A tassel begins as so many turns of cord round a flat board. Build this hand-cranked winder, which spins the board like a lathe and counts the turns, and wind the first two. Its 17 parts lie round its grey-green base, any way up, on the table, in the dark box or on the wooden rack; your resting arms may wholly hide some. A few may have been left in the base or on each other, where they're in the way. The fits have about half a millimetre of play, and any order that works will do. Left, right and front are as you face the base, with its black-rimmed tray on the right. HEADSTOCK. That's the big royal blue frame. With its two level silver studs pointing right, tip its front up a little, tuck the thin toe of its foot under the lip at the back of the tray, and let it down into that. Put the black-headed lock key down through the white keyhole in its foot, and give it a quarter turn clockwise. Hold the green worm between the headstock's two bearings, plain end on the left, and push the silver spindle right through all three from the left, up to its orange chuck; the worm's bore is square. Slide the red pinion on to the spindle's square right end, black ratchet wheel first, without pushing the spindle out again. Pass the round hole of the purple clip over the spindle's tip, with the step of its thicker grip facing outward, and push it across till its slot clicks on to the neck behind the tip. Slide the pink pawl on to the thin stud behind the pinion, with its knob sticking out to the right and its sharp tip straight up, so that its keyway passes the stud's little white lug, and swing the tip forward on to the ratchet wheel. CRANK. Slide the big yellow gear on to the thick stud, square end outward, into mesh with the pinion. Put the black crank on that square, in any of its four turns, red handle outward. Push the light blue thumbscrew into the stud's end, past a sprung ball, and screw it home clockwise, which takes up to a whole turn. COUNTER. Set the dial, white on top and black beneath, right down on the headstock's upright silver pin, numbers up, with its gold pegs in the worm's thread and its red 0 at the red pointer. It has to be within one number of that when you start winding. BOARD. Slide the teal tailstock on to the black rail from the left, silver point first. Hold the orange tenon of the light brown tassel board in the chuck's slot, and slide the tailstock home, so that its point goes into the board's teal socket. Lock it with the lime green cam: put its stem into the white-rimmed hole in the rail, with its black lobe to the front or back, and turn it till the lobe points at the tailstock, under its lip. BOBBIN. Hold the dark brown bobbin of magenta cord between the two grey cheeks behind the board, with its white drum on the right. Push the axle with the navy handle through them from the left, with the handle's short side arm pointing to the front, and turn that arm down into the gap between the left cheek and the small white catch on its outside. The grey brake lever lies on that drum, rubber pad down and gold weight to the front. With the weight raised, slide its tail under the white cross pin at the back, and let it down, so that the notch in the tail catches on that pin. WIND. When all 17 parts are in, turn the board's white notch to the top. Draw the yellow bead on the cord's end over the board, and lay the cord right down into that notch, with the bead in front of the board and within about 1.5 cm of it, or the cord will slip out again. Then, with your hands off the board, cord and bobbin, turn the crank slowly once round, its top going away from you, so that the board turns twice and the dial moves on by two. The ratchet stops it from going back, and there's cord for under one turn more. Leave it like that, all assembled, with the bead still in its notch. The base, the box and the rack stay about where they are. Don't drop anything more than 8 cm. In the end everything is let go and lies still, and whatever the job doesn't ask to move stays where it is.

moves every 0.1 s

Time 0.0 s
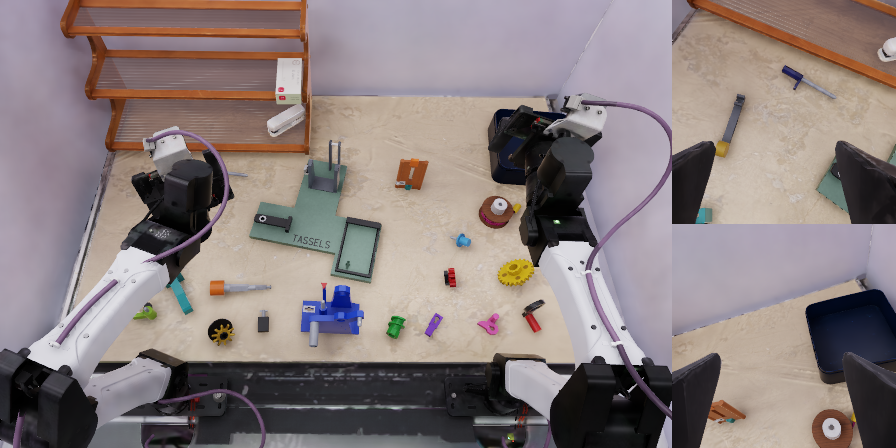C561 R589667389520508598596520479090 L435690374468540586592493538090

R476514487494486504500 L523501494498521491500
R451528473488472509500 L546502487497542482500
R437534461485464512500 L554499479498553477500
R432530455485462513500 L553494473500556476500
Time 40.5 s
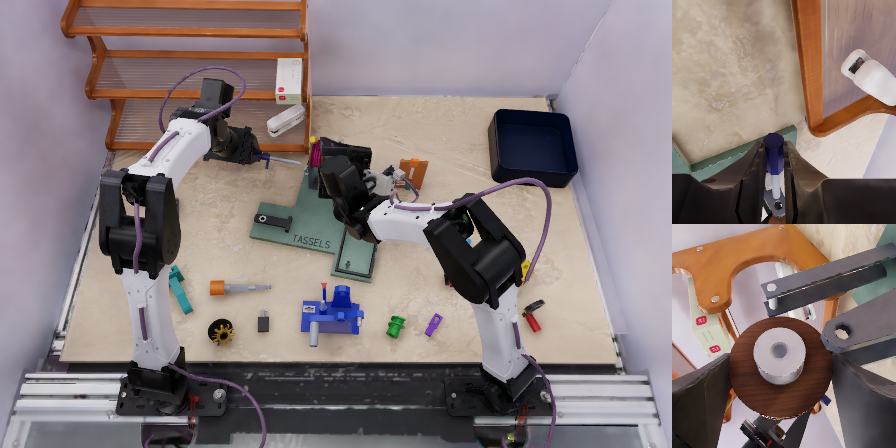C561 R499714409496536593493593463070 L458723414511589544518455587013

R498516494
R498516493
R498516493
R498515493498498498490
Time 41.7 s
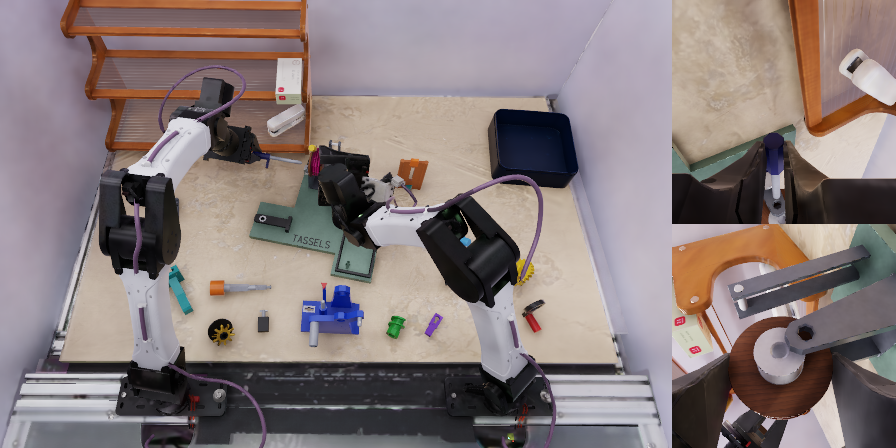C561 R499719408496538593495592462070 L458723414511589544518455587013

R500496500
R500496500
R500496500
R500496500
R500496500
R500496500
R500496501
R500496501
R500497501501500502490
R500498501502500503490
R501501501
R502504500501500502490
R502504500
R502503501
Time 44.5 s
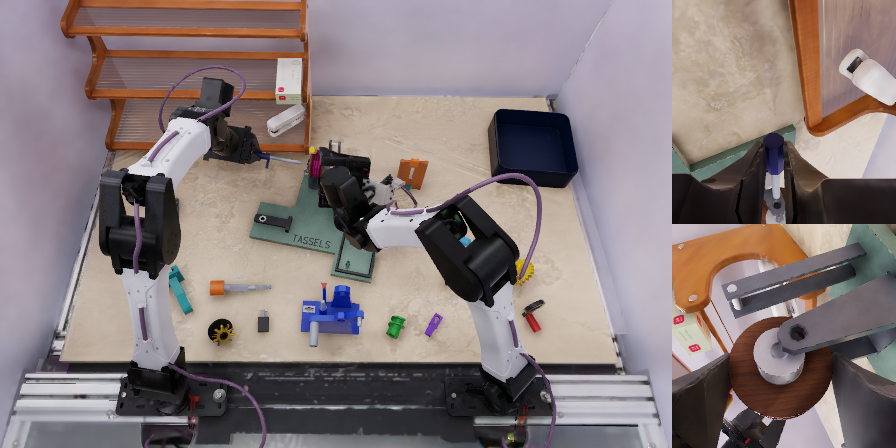C561 R498720407494537593493593463070 L458723414511589544518455587013

hold
R500503501500500500490
R500505502500500501490
R500508502
R500510501
R500510500
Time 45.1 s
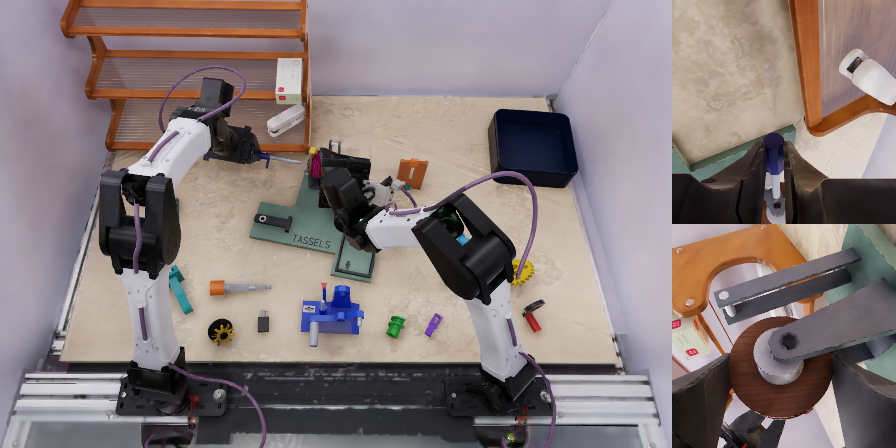C561 R499722408495536593492593464070 L458723414511589544518455587013

R500507499
R500505499
R500504498
R500503498
R500504498
R501503498
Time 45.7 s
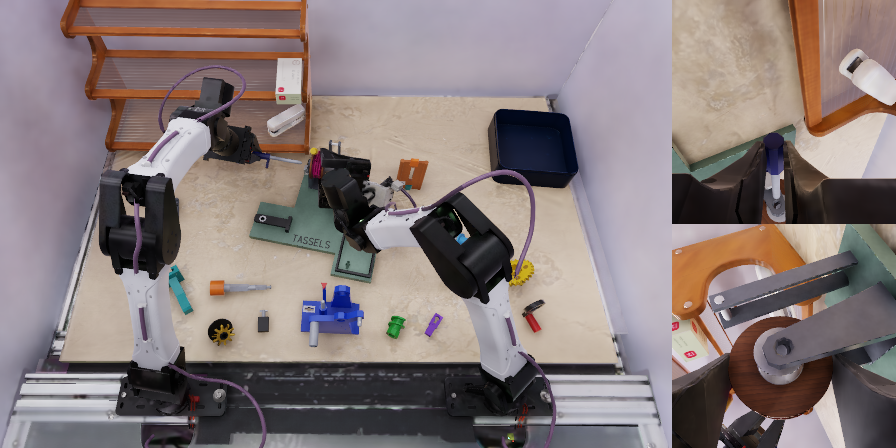C561 R499722408495536593492593464070 L458723414511589544518455587013

R501503498
R500503498
R500502499
hold
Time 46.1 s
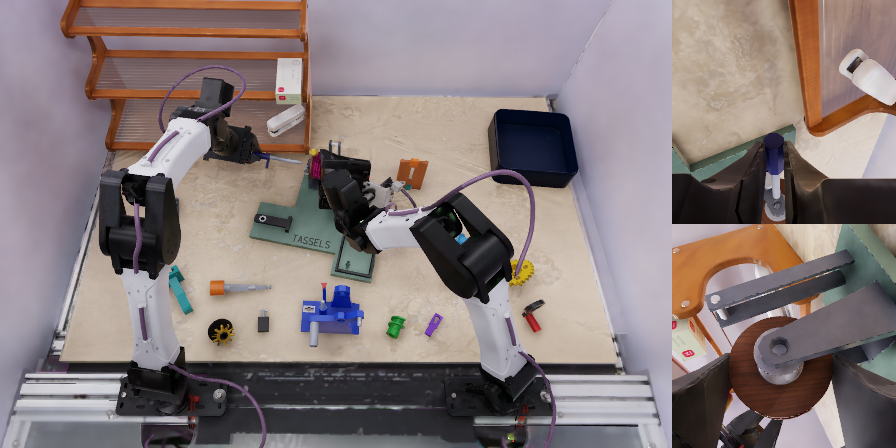C561 R499723408494536593492593464070 L458723414511589544518455587013

hold
L502501499499501499490
L505501498498501499490
L507502497497501498490
L509503497497502498490
L511506496496502498490
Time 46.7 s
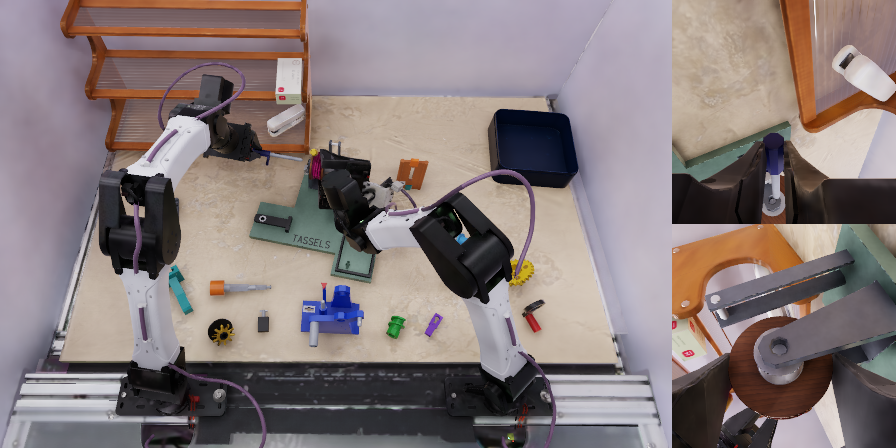C561 R499723408494536593492593464070 L459721415511589545518454587014

L510508495496502498490
L509510495496501499490
L507512495496501499490
L506513495496501499490
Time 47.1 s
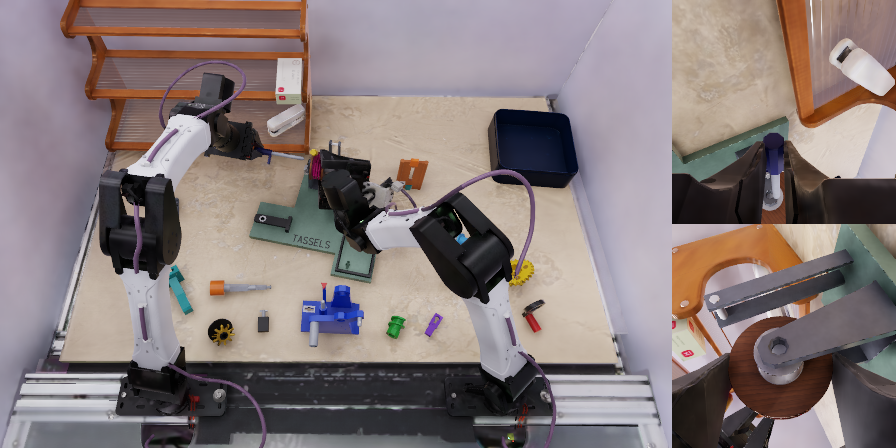C561 R499723408494536593492593463070 L460720415512588545518453587014

L505513495496501499490
L505512495496501499490
L505512495496501499490
L504509496497501500490
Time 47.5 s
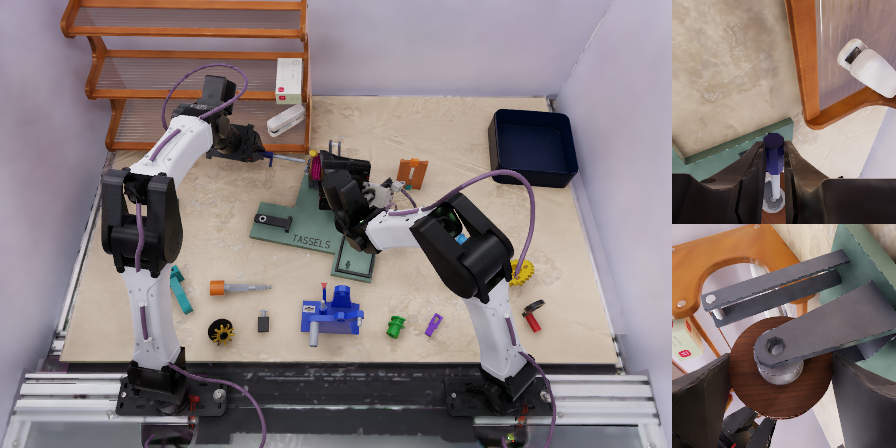C561 R499723408494537593493592463070 L460723414513589543518455588014

L503505497
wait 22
L501499499
L502499499499500499490
L502499499
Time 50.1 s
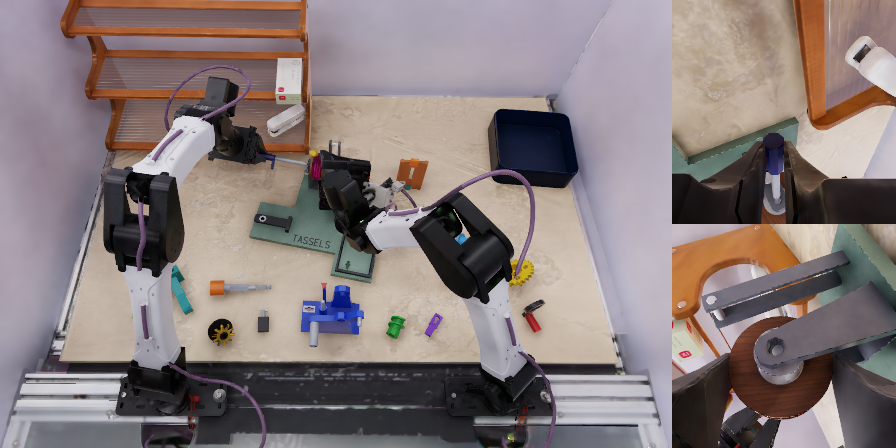C561 R499723408494537593493593463070 L461724414513590541519457588014

L502499499
hold
L502498501
L502498501
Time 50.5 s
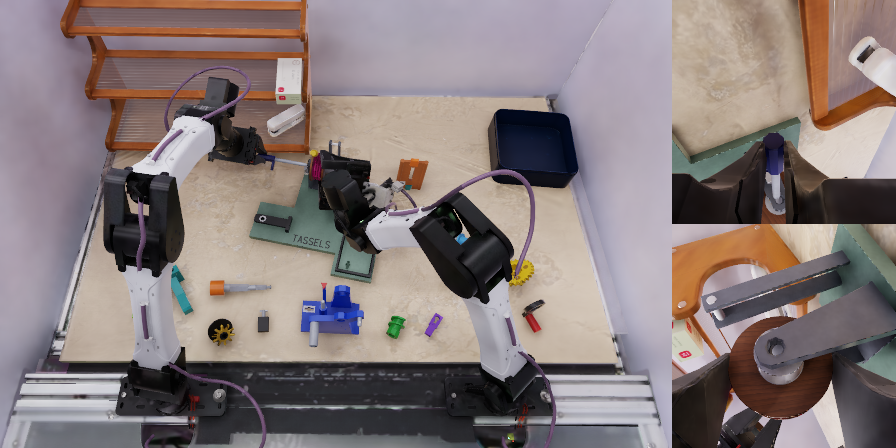C561 R499723408494537593493593463070 L461724413513590541519457589014

L502498501
L502498502
L502498502
L501498502
L501498502
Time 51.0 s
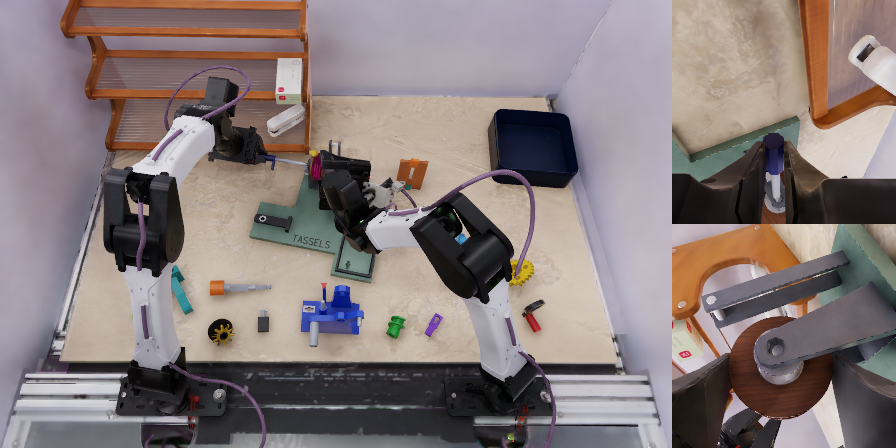C561 R499723408494537593493593463070 L461724413514590541518457589014

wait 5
L502501500
L504501499
L506501499
L507502498
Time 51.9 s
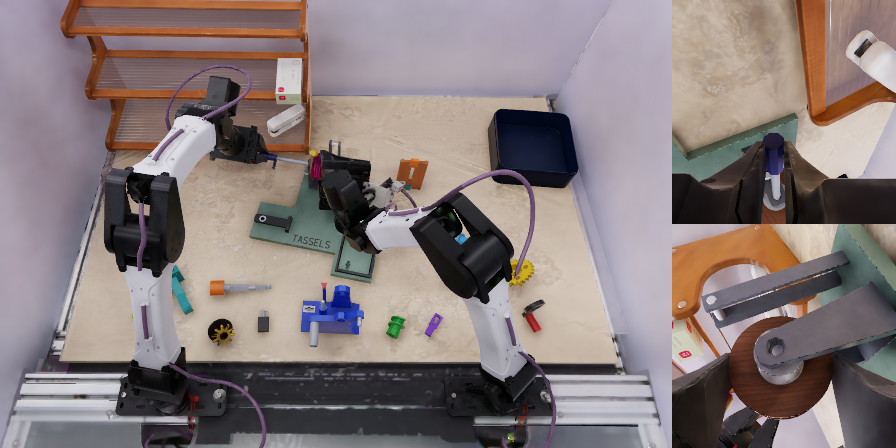C561 R499723408494537593493593463070 L463723413514590541519457588014

L505502499
L502502500
L502501500
L502501500
L502501500
L501501500
L501501500
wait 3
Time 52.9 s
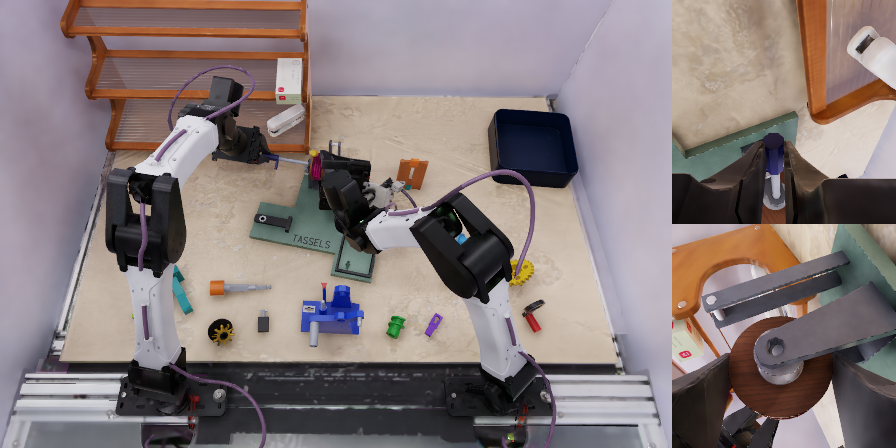C561 R499723408494537593493593463070 L464723413514590541518457588014

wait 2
L504501499
L509501499501499500490
L513501498
L516501497
L516500497
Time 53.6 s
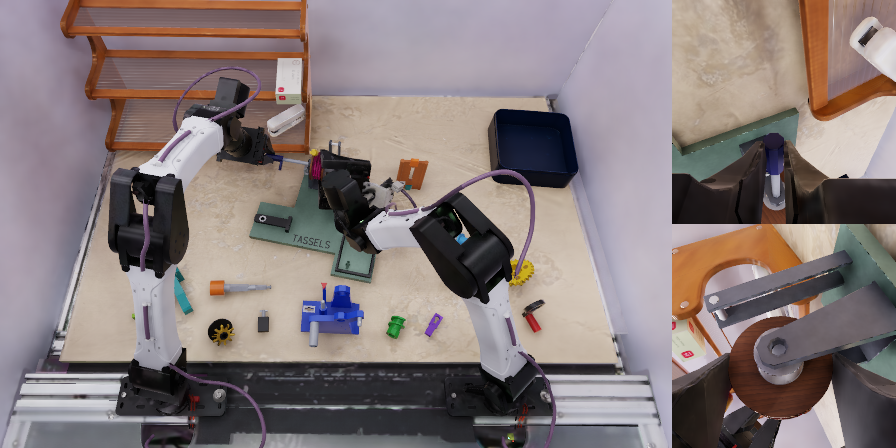C561 R499723408494536593492593463070 L466723413513590541518457588014

L519501496
L523500495
L528500494
L532499493500502496490
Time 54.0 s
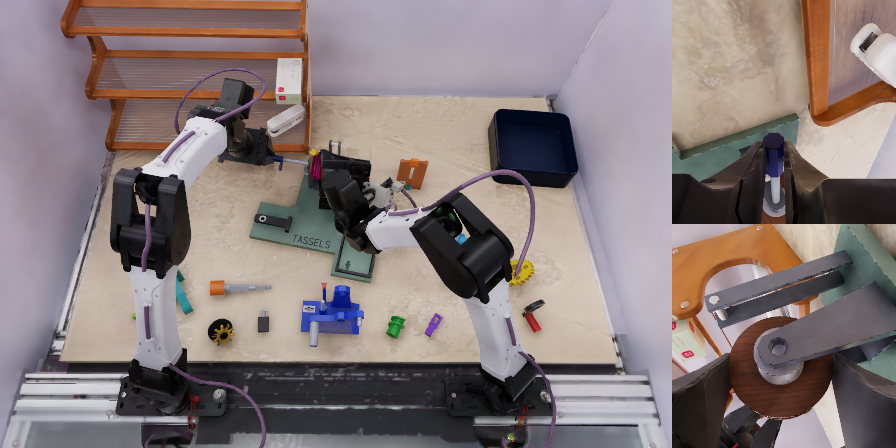C561 R499723408494536593492593463070 L466724413508591542517457589014

L535498493500503495490
L537498493500504494490
L540497492500505493490
L543497492500506492490
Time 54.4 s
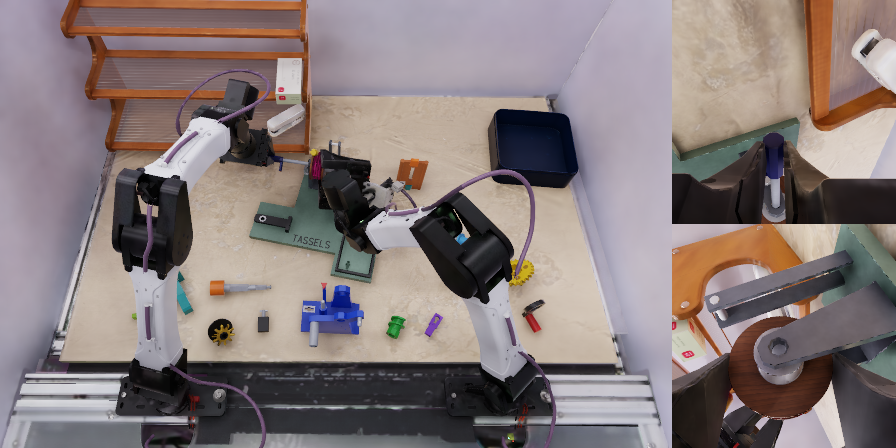C561 R499723408494536593492593463070 L466724413504591542516458589013

L546497491500507492490
L547497491500508491490
L547497492500508490490
L547497492500509489490
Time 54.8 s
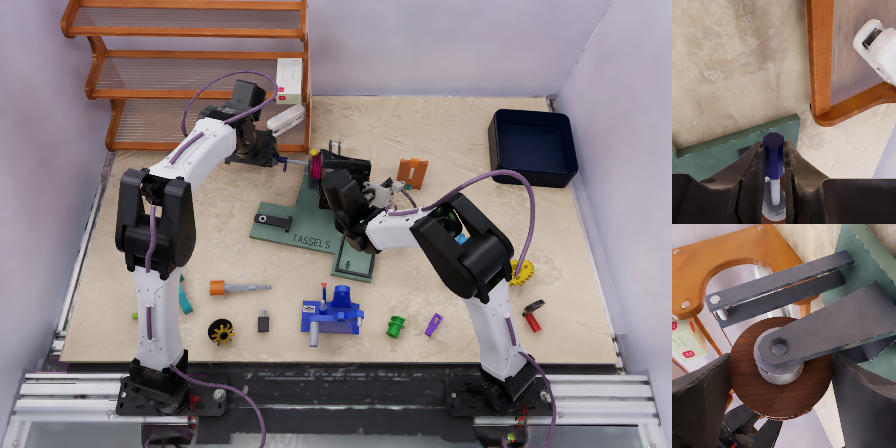C561 R499723408494536593492593464070 L468724412503591542516458589014

R500502499 L538497493500508490490
R500502499 L538497493500508490490
R499502499 L538497493500508490490
R500502499 L537497493500508490490
R499502499 L536497493500508490490
L537497493500508490490
L537497493500508490490
L536497493500508490490
L536497493500508490490
L536497493500508490490
L536497493500508490490
L536497493500508490490
L536497493500508490490
L500500500500500500490
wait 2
L502500499
L501498500501502500490
L499497501502503500490
L499497501502503500490
L499497501502503500490
L499497501502503500490
L499497501
L499497500
L499497500
L499497500
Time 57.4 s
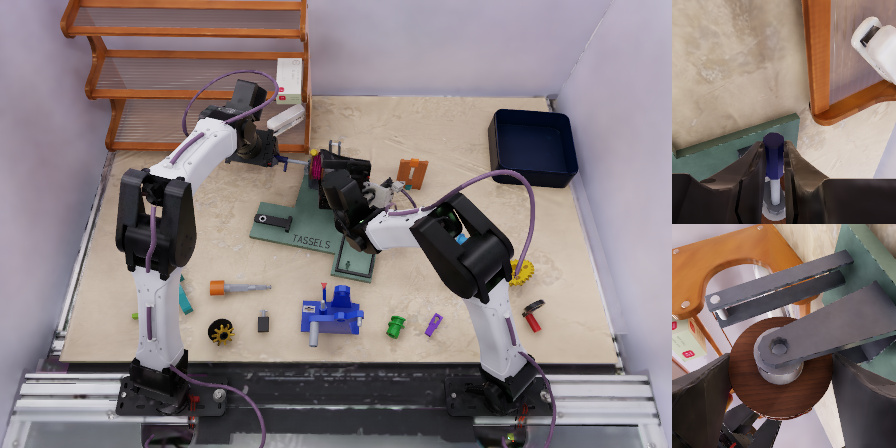C561 R499723408494536593492593463070 L468724412503590543517457589014

L499498500
L499498499
L499498499
L499498498
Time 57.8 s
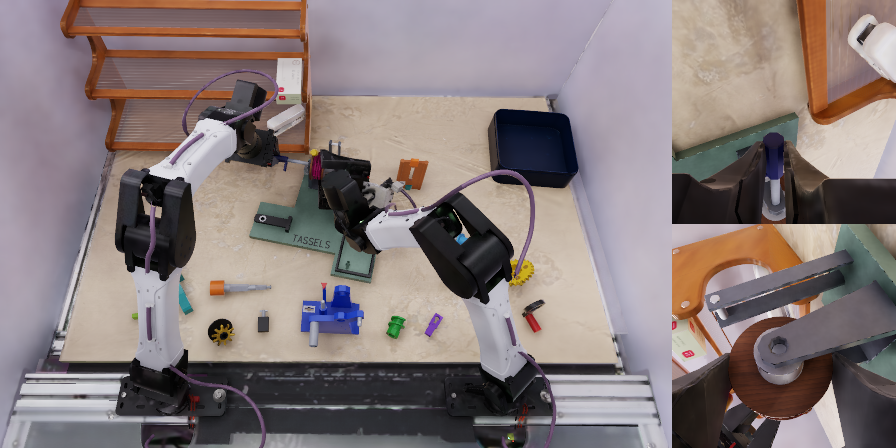C561 R499723408494536593492593463070 L468724413504590544519456588014

L499498498
L499498498
L499498498
L499499498
L500499498
L502499498499499500490
L503498497
L504498497
L506498497
L507498497
L507498497
L507498497
L507498497
L507498497
